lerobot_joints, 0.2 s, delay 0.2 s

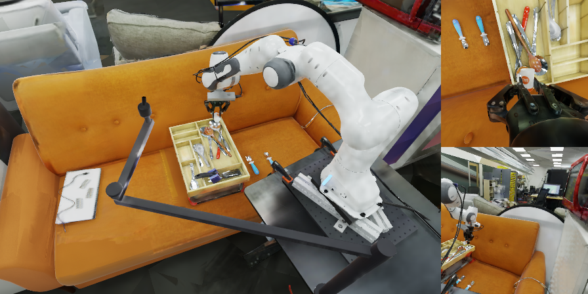R joints 8 77 3 -59 10 129 25, 685 148 200, -16 13 -98, 41 91 6, 30. Camera -259 655 1265, 55 -31 -78, -49 -87 0
{"j1.pos": 8.0, "j2.pos": 77.4, "j3.pos": 2.7, "j4.pos": -59.4, "j5.pos": 9.7, "j6.pos": 128.6, "j7.pos": 24.6, "grip.pos": 35}

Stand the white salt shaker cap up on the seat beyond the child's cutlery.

{"j1.pos": 8.1, "j2.pos": 77.8, "j3.pos": 2.6, "j4.pos": -59.3, "j5.pos": 10.1, "j6.pos": 128.6, "j7.pos": 24.3, "grip.pos": 0}
